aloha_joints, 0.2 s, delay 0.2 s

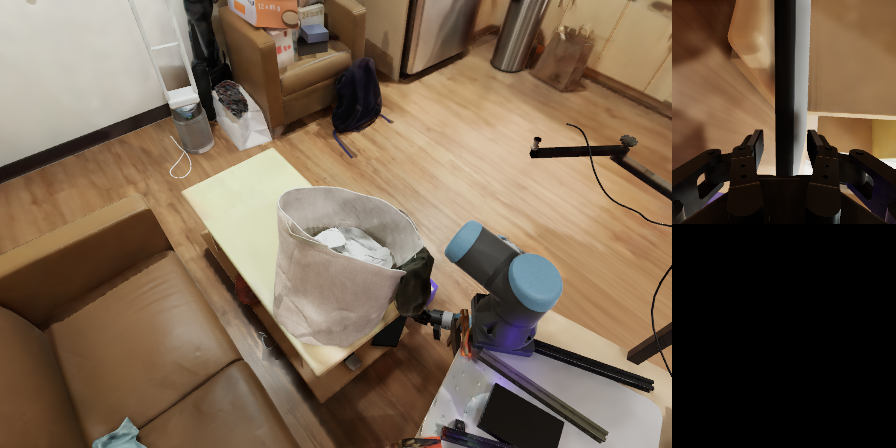R joints -309 48 53 -128 -31 114, 176 -332 -626, 95 -19 -24, 23 -5 97, 40. Camera 347 519 1032, 11 -61 -79, -98 -18 0
[-5.389, 0.830, 0.924, -2.240, -0.535, 1.997, 0.47]

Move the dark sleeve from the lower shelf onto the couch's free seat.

[-5.370, 0.845, 0.902, -2.227, -0.513, 1.995, 0.47]
